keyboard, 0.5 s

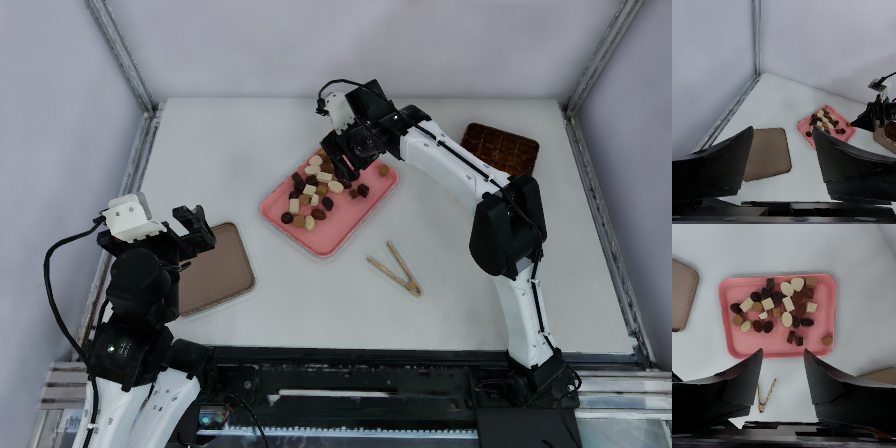R 15 791 618, -47 77 43, 66 -1 75, 59. L -283 649 396, -20 7 98, 95 -21 21, 90. Camera 946, -1 86 51, 100 1 0

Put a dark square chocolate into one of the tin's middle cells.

R> a1 f2 s1 z2
